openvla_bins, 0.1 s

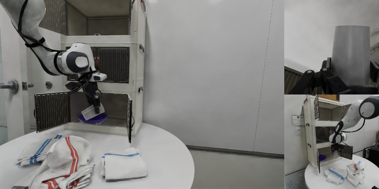R -251 90 749, 11 95 29, -64 -16 75, 62. Camera 347, 3 -99 -12

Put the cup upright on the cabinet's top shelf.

127 110 128 137 119 120 61
